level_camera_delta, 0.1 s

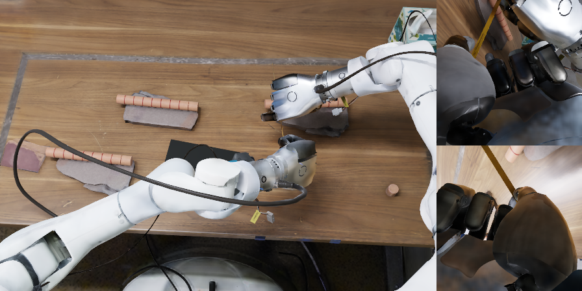R 136 1007 580, -12 92 36, 99 11 6, 0, tips -15 -161 233, -17 -166 234, -3 -143 149, 20 -139 146, 38 -145 136. L 146 973 454, -2 75 66, 97 -14 19, 26, tips -20 143 239, -21 178 240, -4 148 149, 15 150 144, 34 154 132. Camera 1114, 0 90 44, 100 0 0

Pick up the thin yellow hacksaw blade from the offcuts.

R500500500500500500500i500500500 L500509498500500500499m500500500
